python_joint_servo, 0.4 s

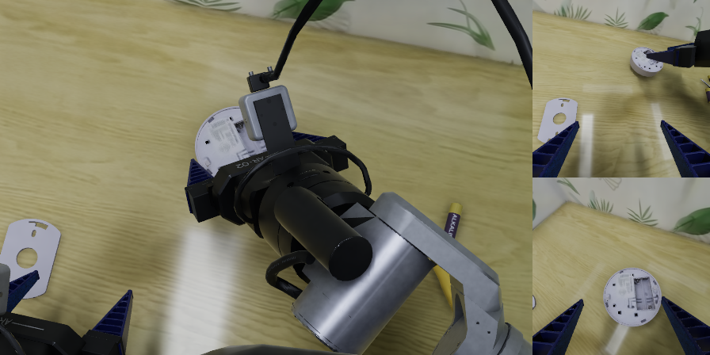R joints -32 -18 47 -99 -10 54 -53, 433 71 89, 62 48 -63, 49 -85 -17, 100. L joints 42 27 -8 -141 25 32 83, 263 207 117, 78 -26 -57, -13 -96 24, 103. Camera 123 10 885, 33 4 -94, 11 -99 0
right.servo_j([-0.563, -0.309, 0.818, -1.727, -0.169, 0.935, -0.924])
right.gripper.move(0.100)
left.servo_j([0.740, 0.473, -0.141, -2.453, 0.444, 0.550, 1.441])
left.gripper.move(0.103)

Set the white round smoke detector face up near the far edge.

right.servo_j([-0.538, -0.281, 0.892, -1.696, 0.079, 0.912, -0.857])
right.gripper.move(0.103)
